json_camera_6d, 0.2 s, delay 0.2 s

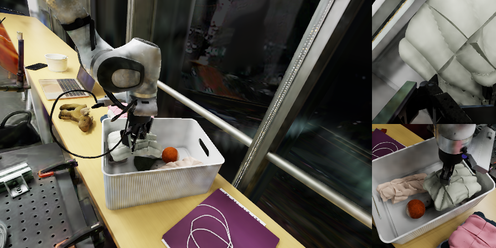R -175 78 651, -21 84 49, 40 -39 83, 52. Camera 548, 21 -84 -49
{"arm": {"position": [-0.175, 0.078, 0.651], "rotation": [-0.893, -0.371, 0.255, 0.399, -0.388, 0.831], "gripper": 0.052}}

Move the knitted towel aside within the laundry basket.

{"arm": {"position": [-0.156, 0.088, 0.616], "rotation": [-0.906, -0.321, 0.276, 0.383, -0.340, 0.859], "gripper": 0.013}}
